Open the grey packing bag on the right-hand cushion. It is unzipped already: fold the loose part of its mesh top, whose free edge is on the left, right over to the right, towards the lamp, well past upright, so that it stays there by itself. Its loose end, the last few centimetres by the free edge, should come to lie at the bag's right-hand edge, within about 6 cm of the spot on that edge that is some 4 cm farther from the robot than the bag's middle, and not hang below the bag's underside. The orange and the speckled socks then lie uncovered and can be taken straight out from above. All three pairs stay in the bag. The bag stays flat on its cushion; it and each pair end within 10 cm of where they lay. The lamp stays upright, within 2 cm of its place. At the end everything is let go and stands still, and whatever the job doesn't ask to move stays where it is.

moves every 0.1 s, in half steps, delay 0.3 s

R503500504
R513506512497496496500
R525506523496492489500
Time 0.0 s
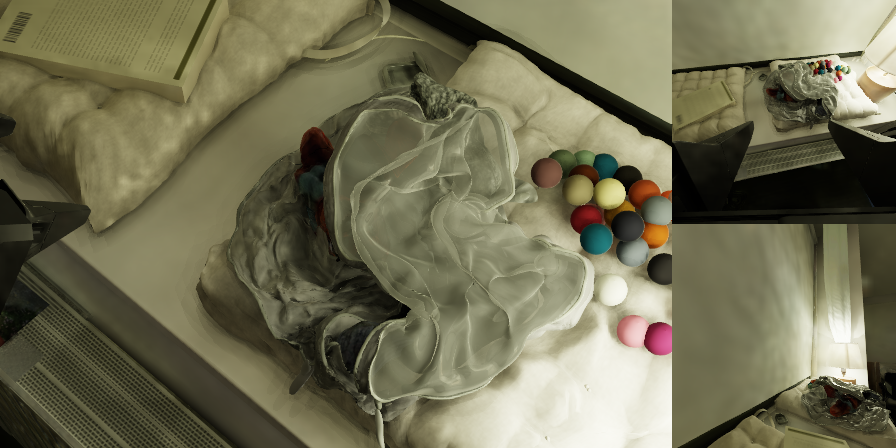C553 R457599336559563551564501424086

R540512535492490483500
R550516545489488478500
R558522553488486474500
R563528556486484470500
R564534560483484469500
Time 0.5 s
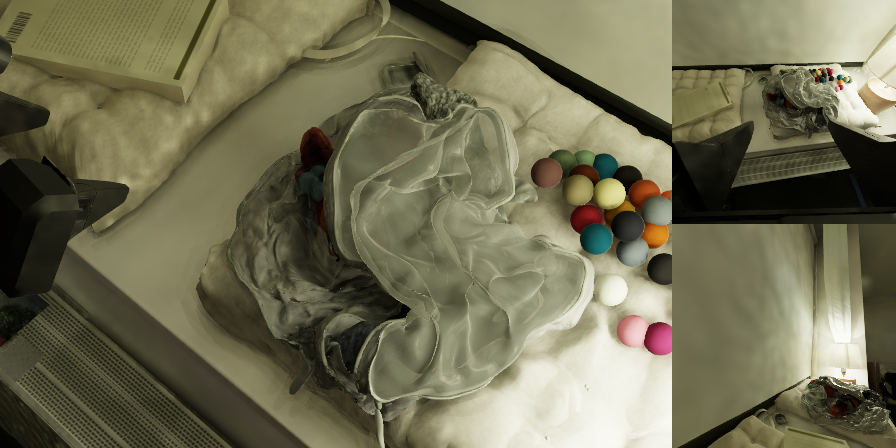C553 R464601343562559552569492428086

R567538564483484467500
R565544564482484465500
R560548561480484463500
R555554558480486463500
R550552553480488463500
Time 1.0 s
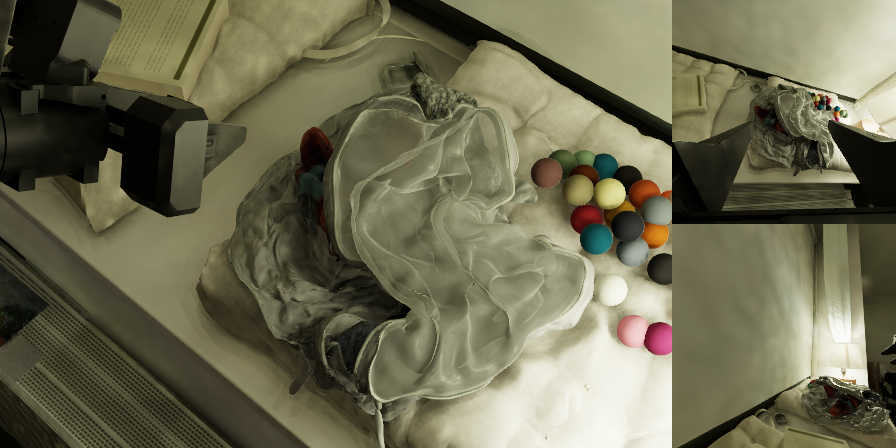C553 R481610358568548555572463442086

R543554550480488465500
R535554542483490467500
R530552535483492469500
R523546530484492473500
R517540523487494476500
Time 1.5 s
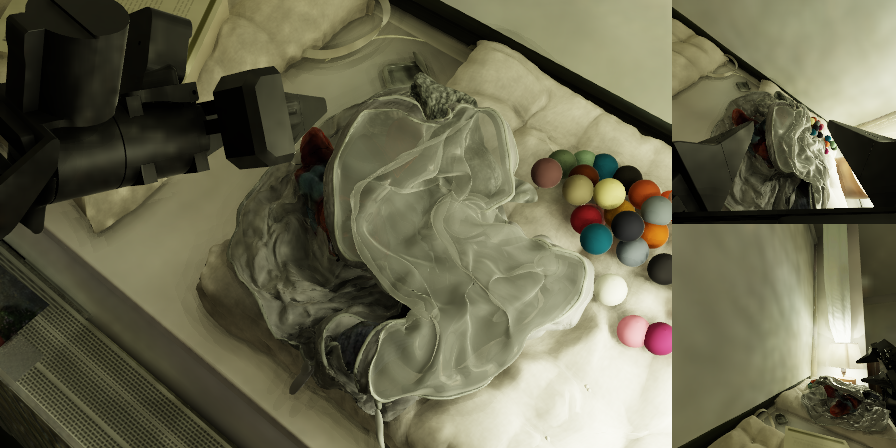C553 R492621370574536556564436457086

R512536518488496480500
R509526512491498486500
R506516507494498493500
R501508504
hold
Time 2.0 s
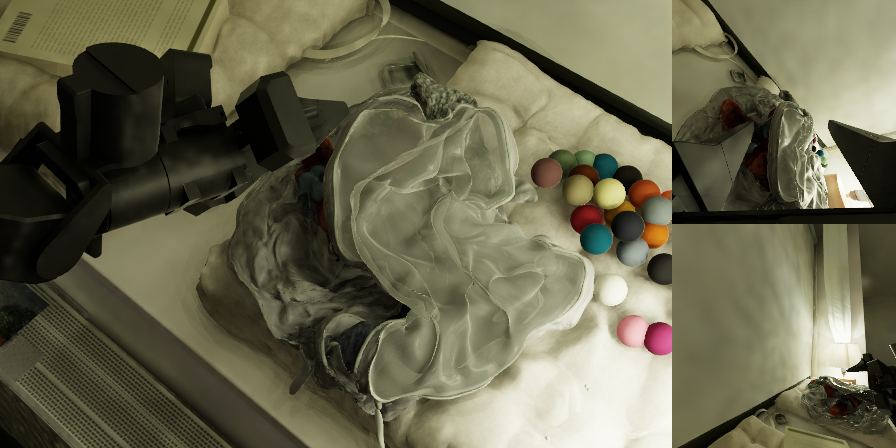C553 R497632376577527557551420469086

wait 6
R509506496500500498500
R520510490
R528508486502502498500
R528504488
R528502488
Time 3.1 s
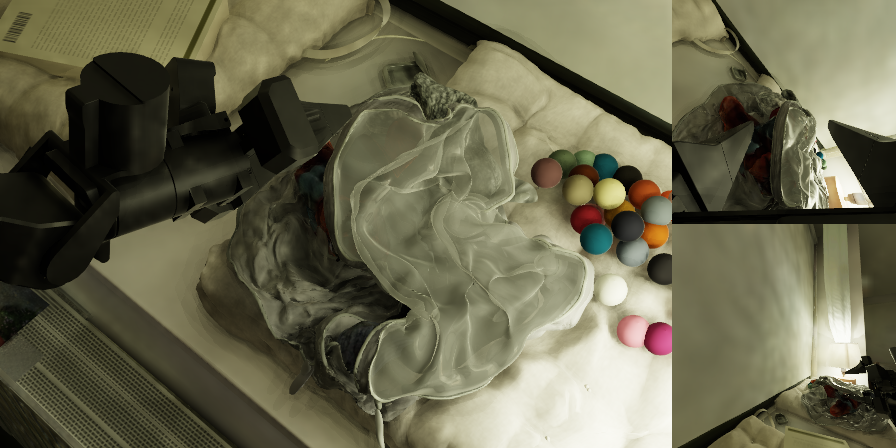C553 R499634376578526557549418470086

R527500490
R519498494
R515496501
R515492505502500502500
R515490503503500504500
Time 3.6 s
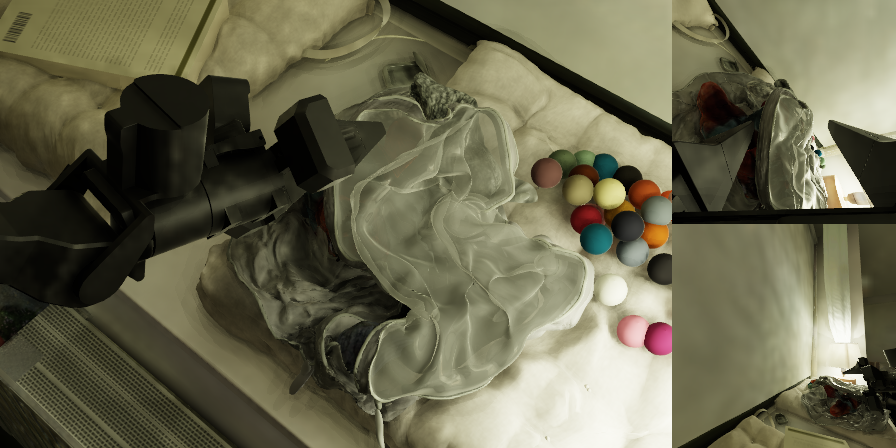C553 R506635373579525557548418469086

R517490505502502508500
R520484508504502509500
R519478510506504511500
R516478509507504513500
R515476505510506518500
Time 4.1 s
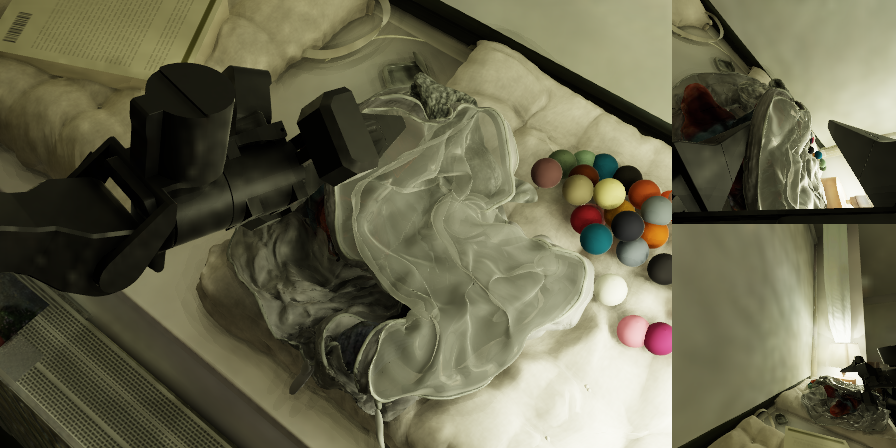C553 R509633374578527557551420468086

R515474505514506519500
R511484502509504512500
R504494499
hold
hold
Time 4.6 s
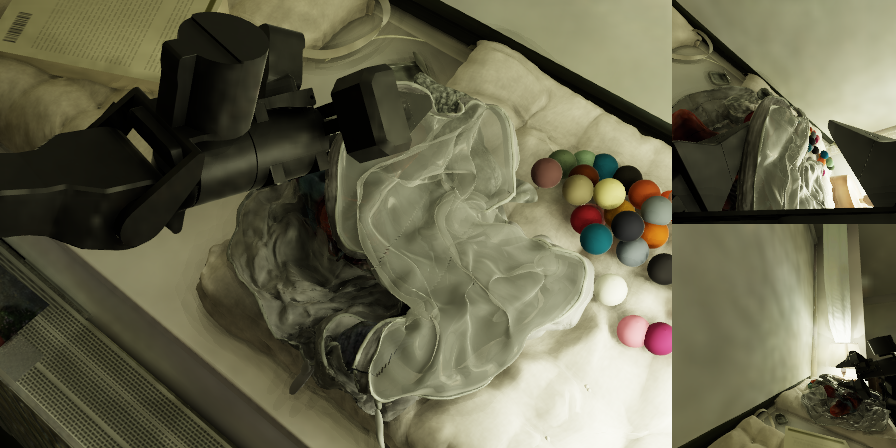C553 R513628376576533556560431458086

hold
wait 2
R507490494510504508460
R514486489520506518460
R514484489520506516460
R514482487517506515460
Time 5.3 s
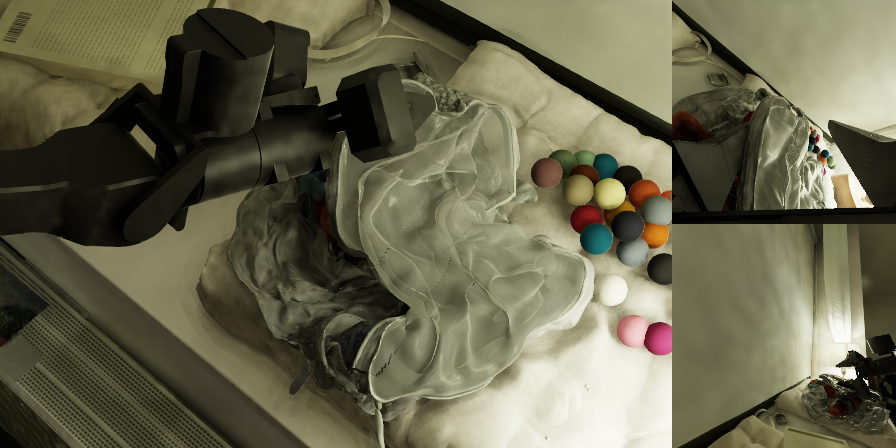C553 R513628376576533556560432459079

R514482487520506516471
R514484489520506516483
R515488485518506517494
R517482482518506517494
R515486483518506517495
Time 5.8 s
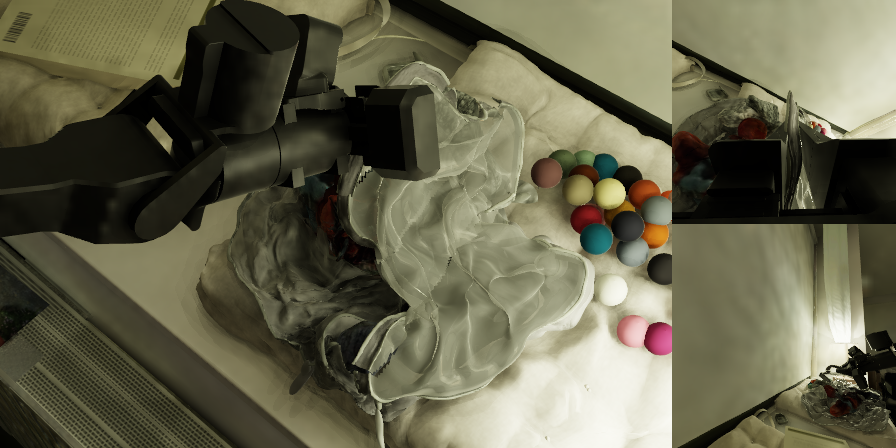C553 R517624373575535557566451443006

R517486482520508516494
R518490480520508518494
R517490482517508515494
R518494480518508517494
R519494482520508518494
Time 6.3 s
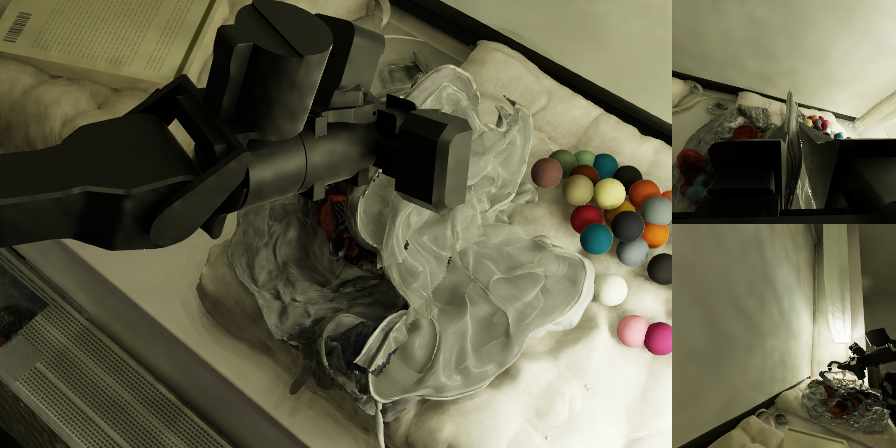C553 R520621369573536557568468433006

R515494485518508517495
R517494482518508517494
R519494482522508518494
R517496484519506514495
R519500484518508517495
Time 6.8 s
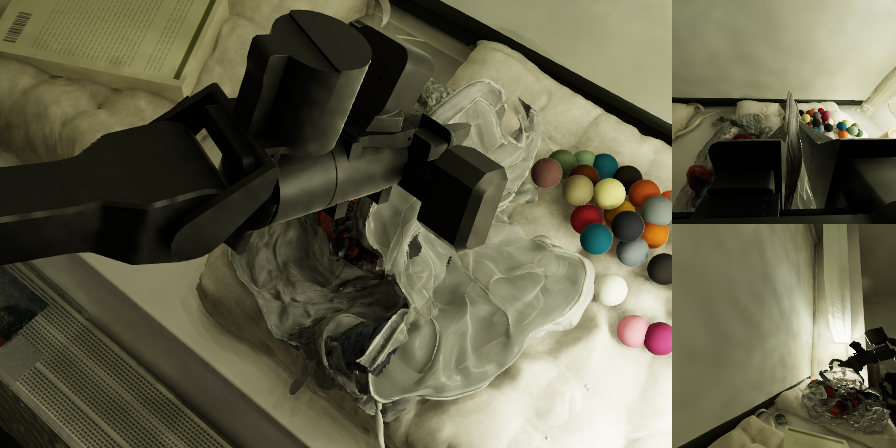C553 R525619364572538558565491424006

R521500481518508519495
R517500484518508517494
R519504484517508515494
R519506484518508517494
R519504484518508517494
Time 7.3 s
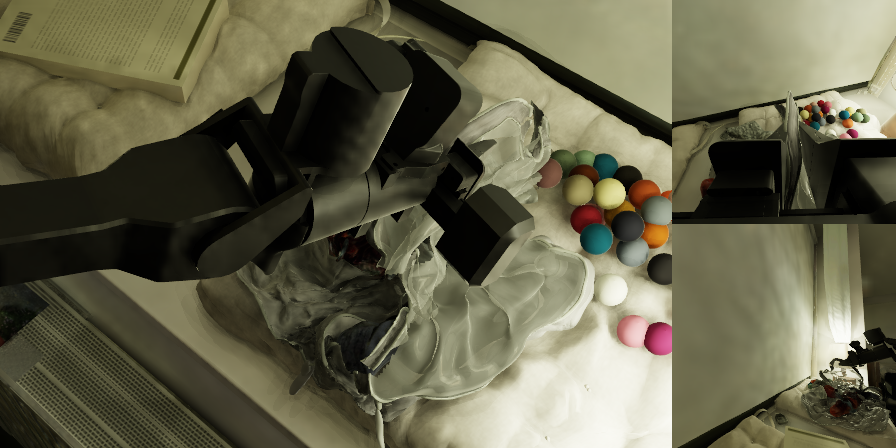C553 R529619359571539558558514420006

R519506482518508517494
R521508481520508518494
R519506484518508517494
R519510484518508517494
R521512483518508519494
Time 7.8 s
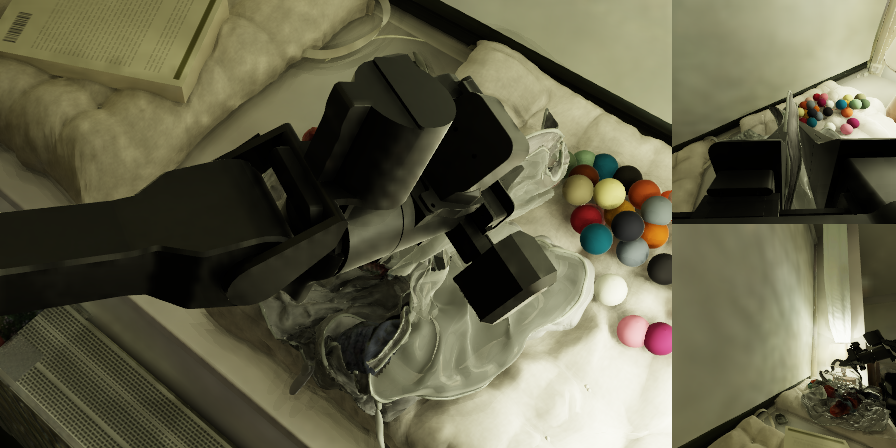C553 R533621356570540559550532419006

R518512486518508517494
R517514484518510517495
R519516486518510517494
R520516488518508517494
R518516486515508515494
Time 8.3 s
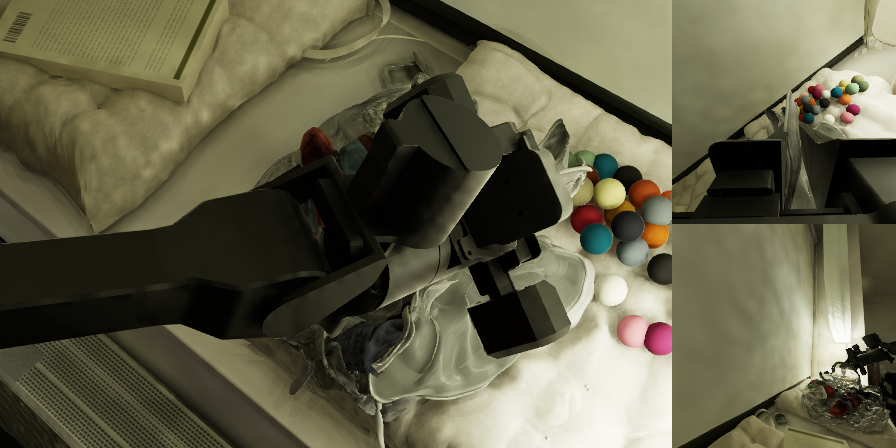C553 R538624352569541560537551422006

R518522486515508515494
R516520488513506514494
R512516491513504512494
R512516489511504512494
R511516494508504511494
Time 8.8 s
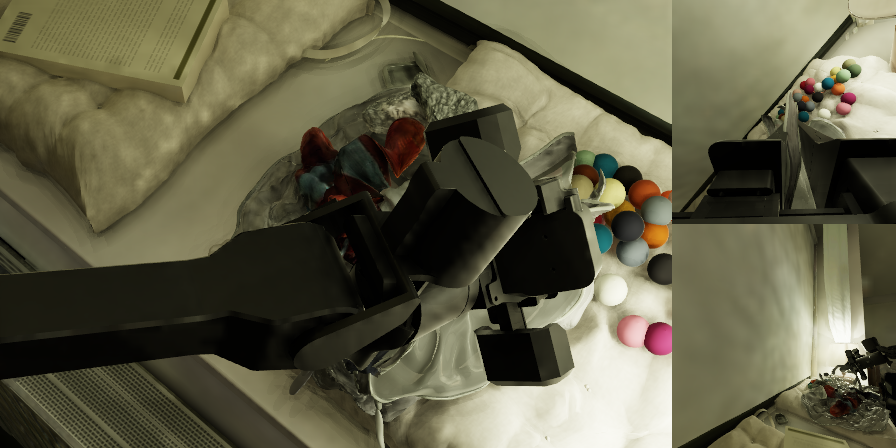C553 R542628349568542560524565428006

R511516494508504509494
R509514494508504509494
R507512494508504507494
R505512497506504507494
R507510494505504505494
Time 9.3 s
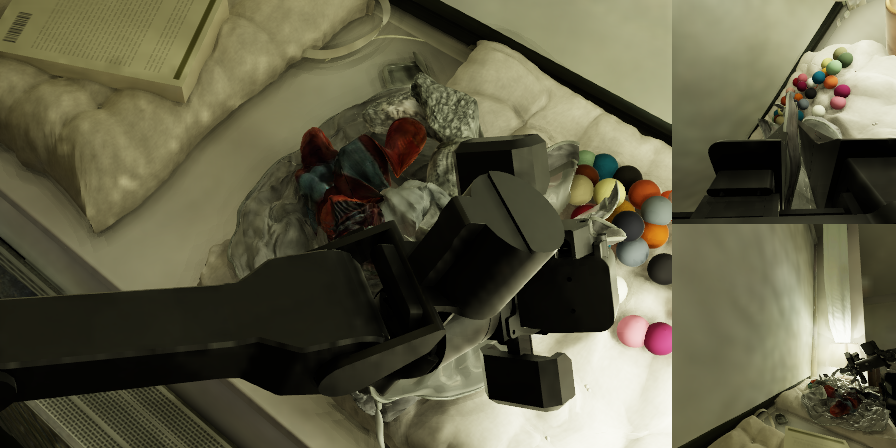C553 R544632347566543561515573433006

R505504497
R504506497503502504494
R502506500505502505495
R504510497505504505494
R504510497503504505494
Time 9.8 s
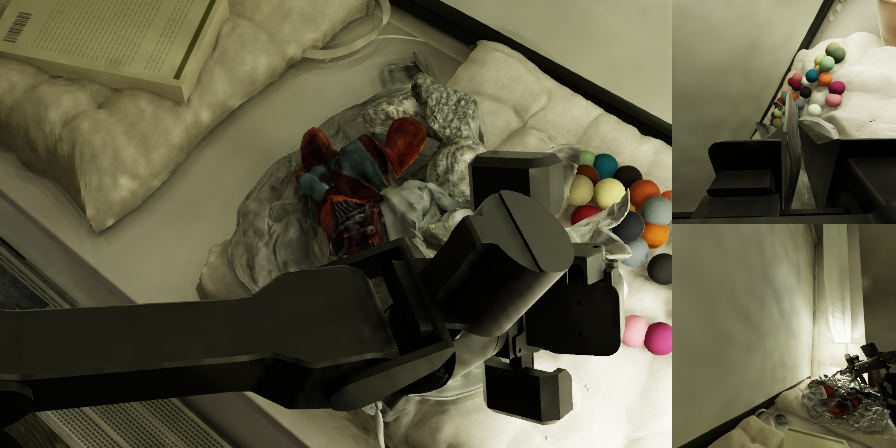C553 R546635346566543561509576436006

R504512497503502505494
R504508497505502505494
R504510497505504505495
R504508497505504505495
R504510497503502505494
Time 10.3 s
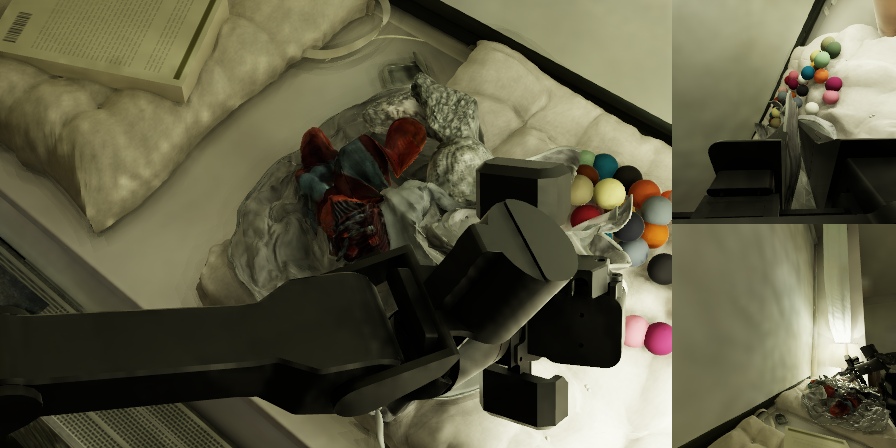C553 R546637346566544561504579438006

R504510497503502505494
R504508497503504505494
R502504498
hold
hold
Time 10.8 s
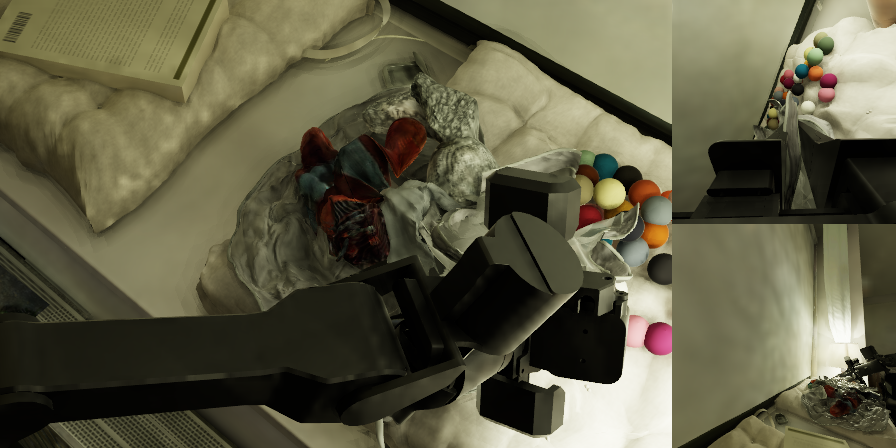C553 R547639345565545561499581441006

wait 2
R499496494500500498525
R493496487500500500525
R490490480498502498521
R489486476496500499500
R488490484
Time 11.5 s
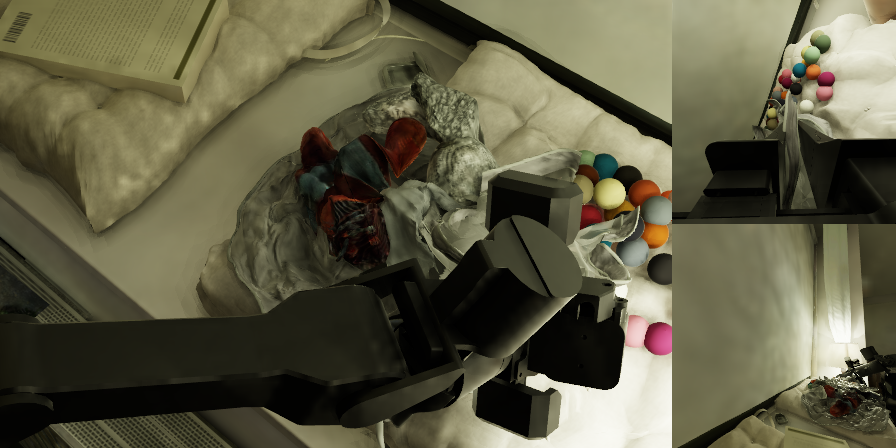C553 R546639344565545561498581442029

R488490484493498497500
R486488481491498498500
R485486479491498498500
R486484481493498497500
R485484485489496496500
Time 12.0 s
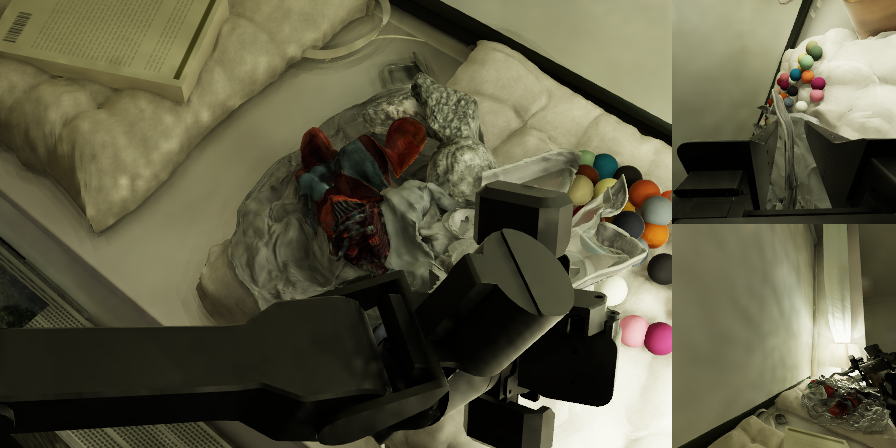C553 R543636339566547559500578438030

R485480485483494497500
R483478489481492496500
R488482492487494497500
R491482494487494499500
R488478492485492499500
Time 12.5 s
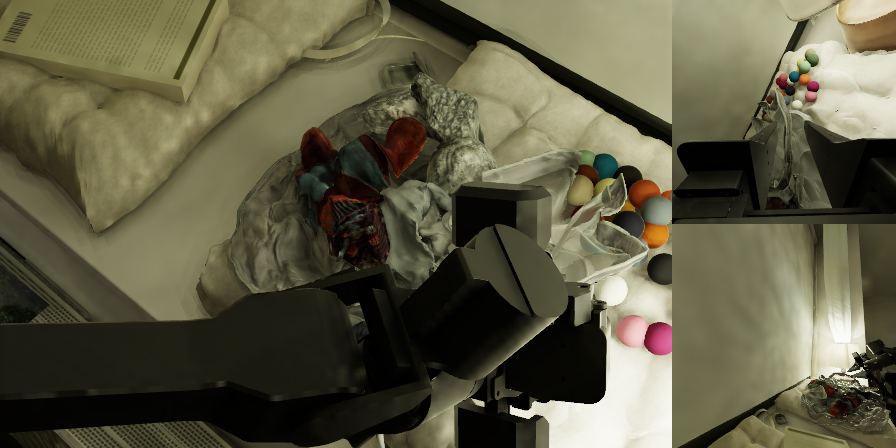C553 R539632335564552557504571430030

R485476489481492498500
R488480492485494497500
R489476496487494497500
R489476496485494497500
R485472499483492497500
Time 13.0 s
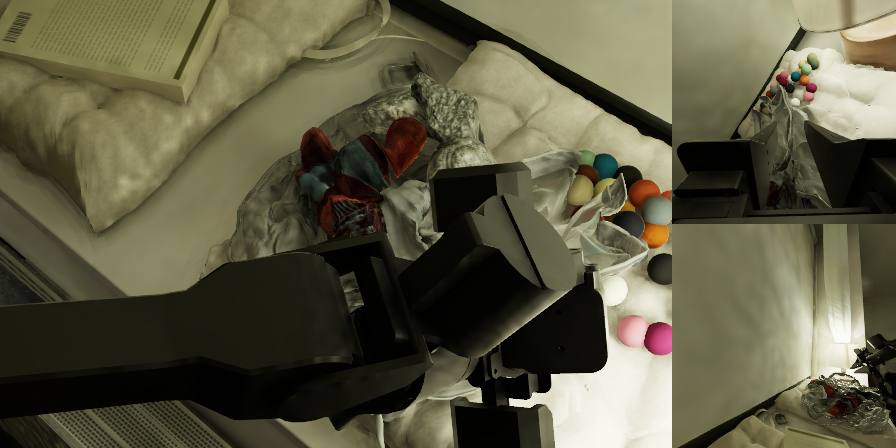C553 R537627333562557554510562423030

R487474499485492497500
R493484497491496498500
R500494500
hold
hold
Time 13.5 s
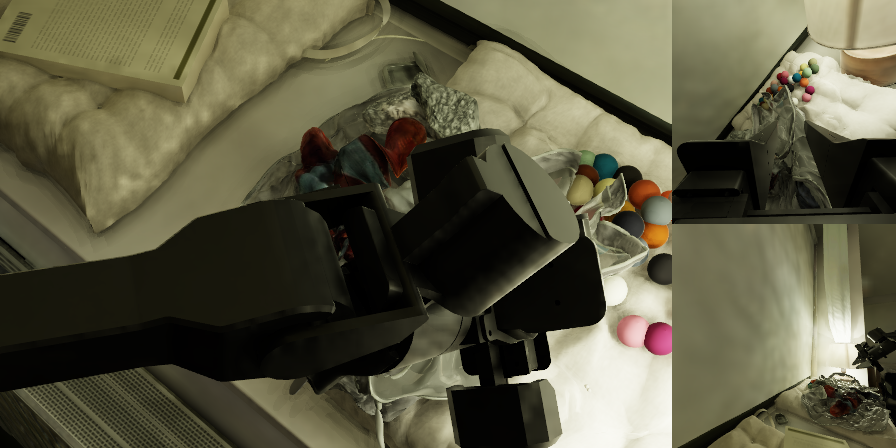C553 R534621332560562550517552416030

hold
hold
R506504511506500499500
R516502517509500494500
R521504522511502494500
R521500522511502494500
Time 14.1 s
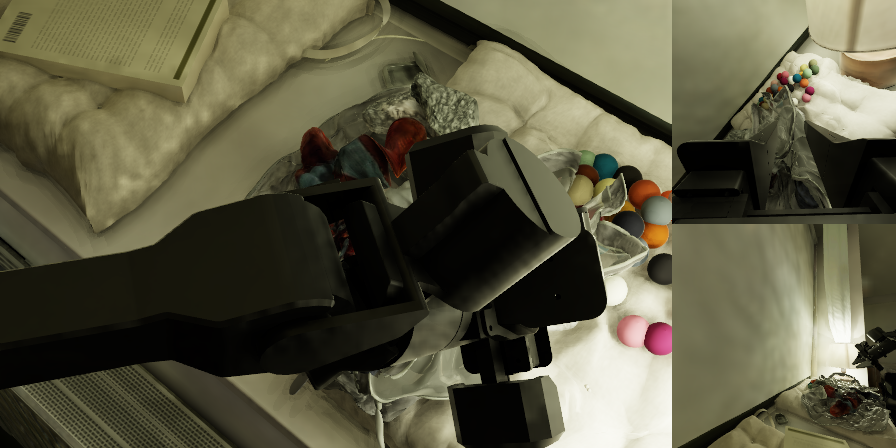C553 R535621332561562550517552416030

R519502525511500494500
R521502524511500494500
R516498517507500494500
R513506516506502499500
R516514517506502499500
